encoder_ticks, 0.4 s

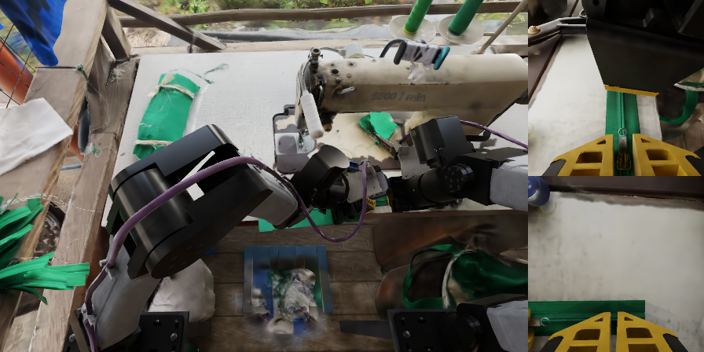R joints 11 83 36 -28 2 5, 259 -247 16, 27 2 -96, 9 -100 1, 0. L joints -54 130 64 36 27 15, 254 -186 15, 9 -89 -44, -100 -9 0, 8. Camera 24 43 566, 47 0 -88, -1 -100 0
2171,2989,2461,1731,2071,2109,0,1436,3524,2774,2460,2359,2215,8

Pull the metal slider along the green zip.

2166,3015,2445,1701,2072,2110,0,1437,3499,2776,2423,2359,2217,2
